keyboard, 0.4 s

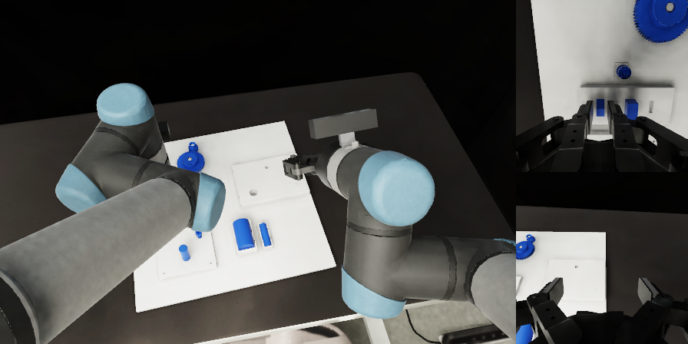R 101 574 431, -16 70 69, 97 0 23, 85. L -201 719 421, 0 100 0, 97 0 23, 18. Camera 756, -1 82 57, 100 1 0

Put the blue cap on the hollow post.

L> a25 r52 s5 z41
